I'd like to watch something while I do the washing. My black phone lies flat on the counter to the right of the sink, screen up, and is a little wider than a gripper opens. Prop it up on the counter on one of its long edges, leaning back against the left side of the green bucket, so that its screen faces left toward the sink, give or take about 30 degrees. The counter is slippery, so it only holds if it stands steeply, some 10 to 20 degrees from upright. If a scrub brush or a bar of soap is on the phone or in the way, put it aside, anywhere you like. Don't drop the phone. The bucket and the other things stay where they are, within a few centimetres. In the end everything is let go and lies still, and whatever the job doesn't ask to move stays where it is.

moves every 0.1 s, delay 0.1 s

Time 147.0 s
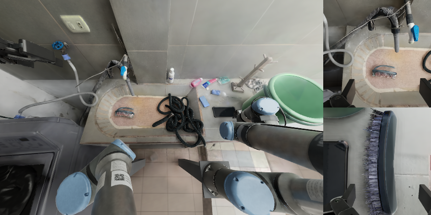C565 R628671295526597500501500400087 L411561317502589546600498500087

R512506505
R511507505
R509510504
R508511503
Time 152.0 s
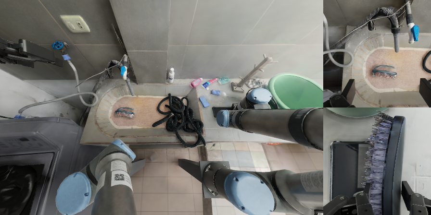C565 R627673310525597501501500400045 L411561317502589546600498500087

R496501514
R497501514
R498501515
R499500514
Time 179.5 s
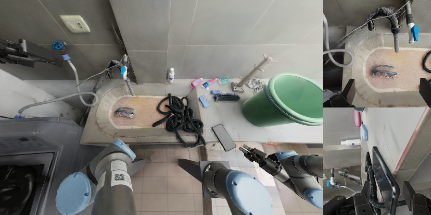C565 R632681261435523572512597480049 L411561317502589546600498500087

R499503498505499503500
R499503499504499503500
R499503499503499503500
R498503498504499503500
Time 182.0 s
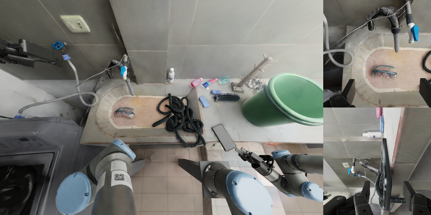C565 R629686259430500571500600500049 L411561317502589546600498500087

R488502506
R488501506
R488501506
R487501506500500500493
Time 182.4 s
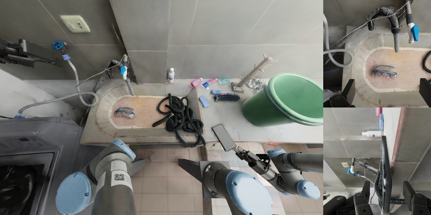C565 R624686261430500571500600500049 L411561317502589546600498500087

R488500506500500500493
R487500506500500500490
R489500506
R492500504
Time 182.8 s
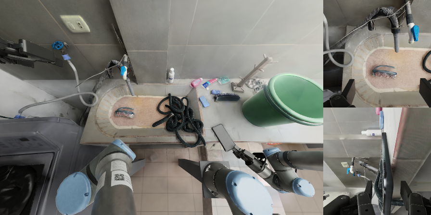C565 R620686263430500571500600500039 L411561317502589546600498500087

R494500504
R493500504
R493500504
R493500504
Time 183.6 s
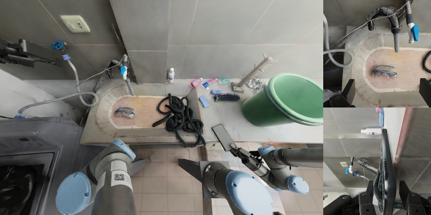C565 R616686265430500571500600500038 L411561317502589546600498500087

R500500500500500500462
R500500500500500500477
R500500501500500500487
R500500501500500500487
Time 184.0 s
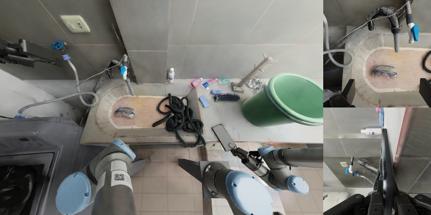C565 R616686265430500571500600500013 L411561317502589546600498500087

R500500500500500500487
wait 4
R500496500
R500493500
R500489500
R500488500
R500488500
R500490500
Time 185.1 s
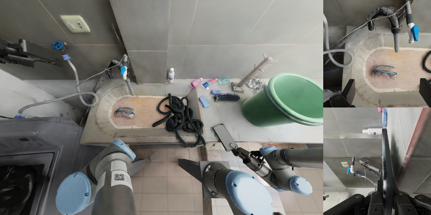C565 R616682265430500571500600500013 L411561317502589546600498500087

R500494500
R500497500
hold
hold
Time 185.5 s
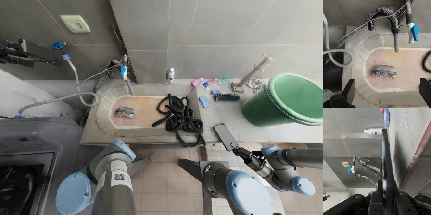C565 R616681265430500571500600500013 L411561317502589546600498500087

R502498504501501497490
R505497507502502493490
R508496511502503489490
R509496511502503488490
R508496512502503488490
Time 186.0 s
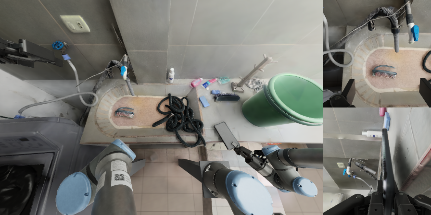C565 R618680268432506573511599502013 L411561317502589546600498500087

R509496512502503488490
R508496512502503488490
R509496512502503488490
R508496512503503488490
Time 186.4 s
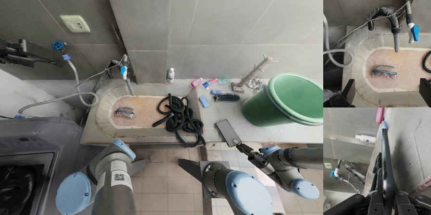C565 R621678272436515576526596504013 L411561317502589546600498500087

R509496512502503488490
R509495512502503488490
R509495512502503488490
R509496512503503488490
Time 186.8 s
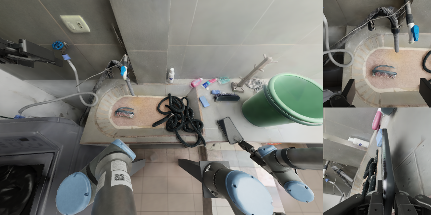C565 R624677276442522578541591505013 L411561317502589546600498500087

R509496511503503489490
R509497511502502489490
R508497511502502489490
R508498512502502489490
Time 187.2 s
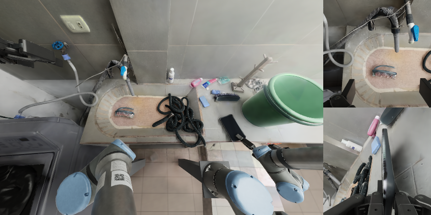C565 R628675280448528581554584506013 L411561317502589546600498500087

R508498511502503490490
R509498512502503490490
R508498511502503490490
R508499511502502490490
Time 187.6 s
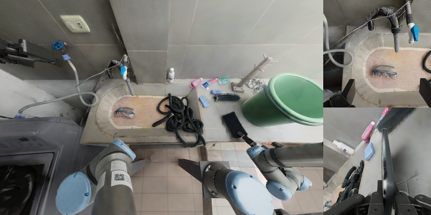C565 R631674284455532583565575506013 L411561317502589546600498500087

R508498511501502491490
R509499511501502491490
R509499511502502491490
R509499511502502490490
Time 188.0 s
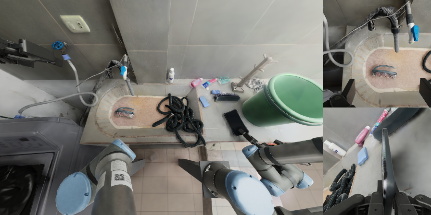C565 R634674288462536585574567505013 L411561317502589546600498500087

R509499512502502490490
R509499512501503491490
R510500511502502491490
R509500511502502492490
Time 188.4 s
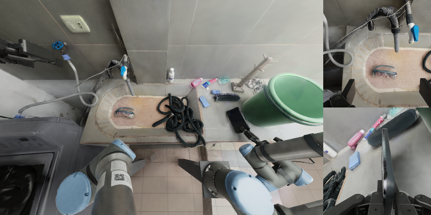C565 R638673292469538587582558504013 L411561317502589546600498500087

R510500511502502491490
R509500511501502492490
R510500511501502492490
R509501511501501492490
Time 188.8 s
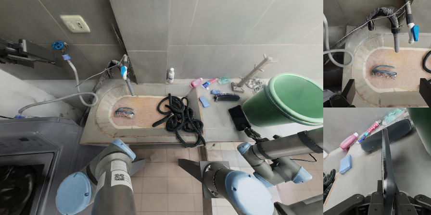C565 R641673296475540588587548503013 L411561317502589546600498500087

R509501511502502493490
R506501507501501495490
R505501506501501496490
R505500506501501495490
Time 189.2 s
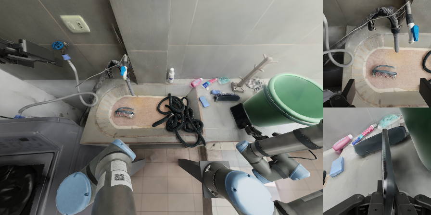C565 R644673299479540589591542502013 L411561317502589546600498500087

R506499508501501494490
R506500507501501495490
R505501506501501496490
R505500506501501496490
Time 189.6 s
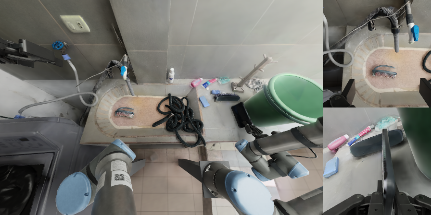C565 R646673302483540590593536501013 L411561317502589546600498500087

R504501505501501497490
R503500504
R503500503501500498490
R502501503500500497490
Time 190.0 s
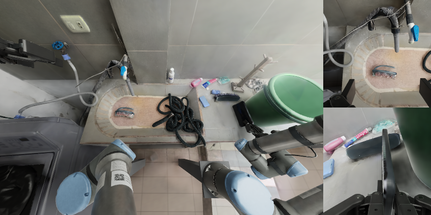C565 R648673303485540591594533501013 L411561317502589546600498500087

R503501504500500497490
R503500504500501497490
R503500503
R502499503501500498490
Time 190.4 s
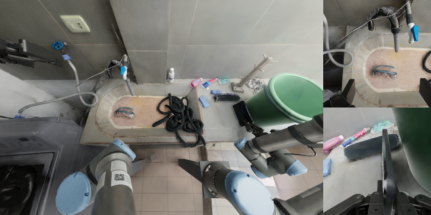C565 R649673304488540591595530500013 L411561317502589546600498500087

R501500503
R501500502501500498490
R501501502
R501501502
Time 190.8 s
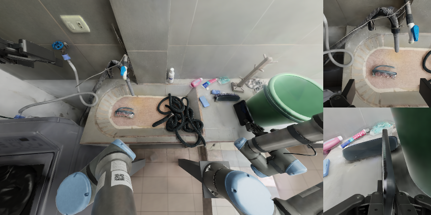C565 R649673305489540591596528500013 L411561317502589546600498500087

R501501502500500499490
R501501502
R502500502500500498490
R502500503501500498490
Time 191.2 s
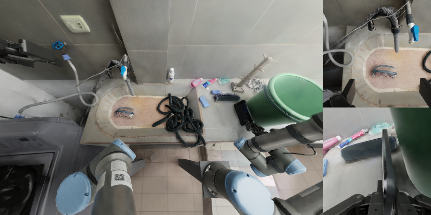C565 R650673306489540591596527500013 L411561317502589546600498500087

R502500503501501497490
R502500503
R501501502
hold
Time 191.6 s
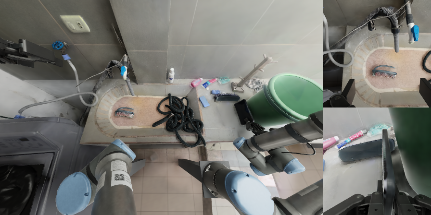C565 R651673306491539591597525499013 L411561317502589546600498500087

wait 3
R501501501
R502501502
R503501502
R503501502
R503500501
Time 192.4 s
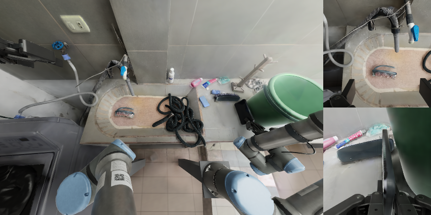C565 R652673307491540591597525499013 L411561317502589546600498500087

R503500501
R503500501
R503499502
R502500501
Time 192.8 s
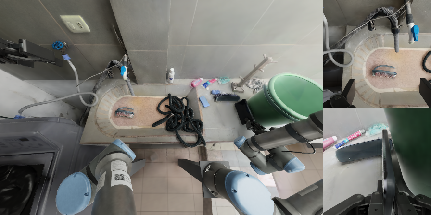C565 R652674308491540591597525499013 L411561317502589546600498500087

R502500501
R502501500
R502502500
R502502500
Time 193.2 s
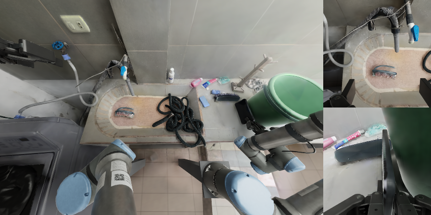C565 R653674308491539591597525499013 L411561317502589546600498500087

R502502500
R502502500
hold
hold
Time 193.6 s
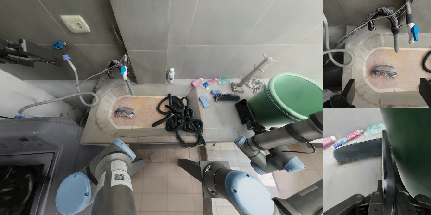C565 R654674308491539591597525499013 L411561317502589546600498500087

hold
hold
R500500500501500500514
R500500500501500500512
R500500500501500499512
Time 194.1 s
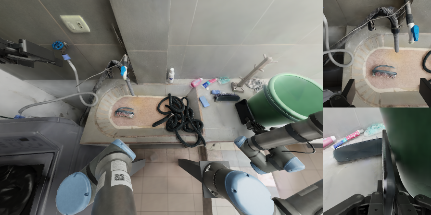C565 R654675308491539592597525499021 L411561317502589546600498500087

R500500500500500500505
hold
hold
hold
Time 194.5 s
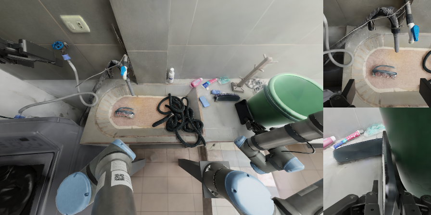C565 R654675308491539592597525499025 L411561317502589546600498500087

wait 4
R500498496
R501497492
R502495488
R502495488
R502494487
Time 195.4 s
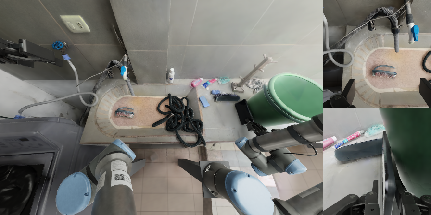C565 R654673305491539592597525499025 L411561317502589546600498500087

R501495487
R502495487
R502495488
R502494488
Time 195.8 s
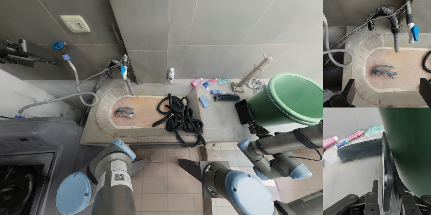C565 R655671300491539592597525499025 L411561317502589546600498500087

R501494488
R500496492
R499497493
R498497494
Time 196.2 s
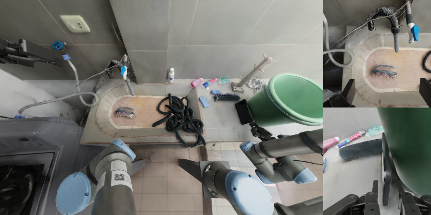C565 R655670297491539592597525499025 L411561317502589546600498500087

R498496492
R497494493500500500511
R496492492500500500511
R495489494500500500538
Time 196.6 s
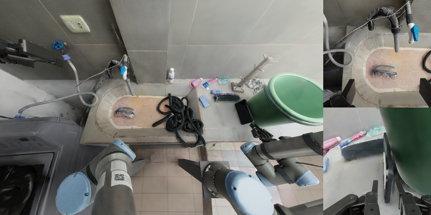C565 R654668295491539592597525499036 L411561317502589546600498500087

R496488496500500500528
R496488499500500500540
R496489499499500500537
R497493499499500500525
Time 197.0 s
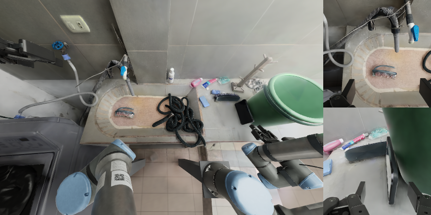C565 R652664294491539592597525500074 L411561317502589546600498500087

R499497499499500500513
hold
hold
hold
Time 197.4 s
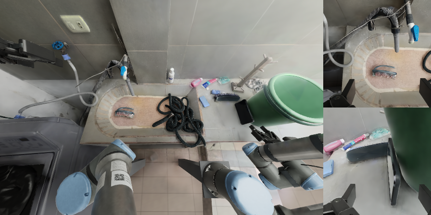C565 R652663293491539592597525499087 L411561317502589546600498500087

hold
hold
hold
hold
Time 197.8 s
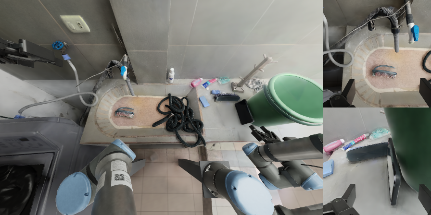C565 R652663293491539591597525499087 L411561317502589546600498500087

hold
hold
hold
hold
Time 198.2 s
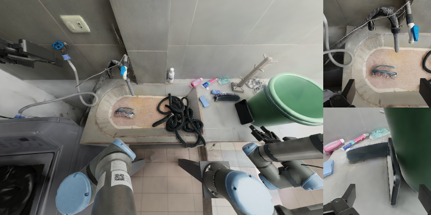C565 R652663293491539591597525499087 L411561317502589546600498500087

hold
hold
hold
hold
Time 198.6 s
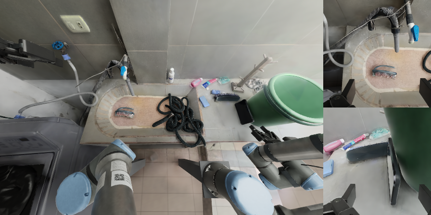C565 R652663293491539591597525499087 L411561317502589546600498500087

done
